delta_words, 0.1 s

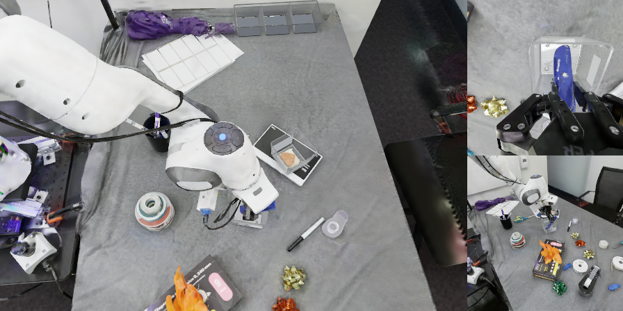R 65 816 262, 24 97 -5, 17 1 99, 32. Camera 894, 0 89 45, 100 0 0

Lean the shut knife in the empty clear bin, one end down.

R tipaway 0 open 15
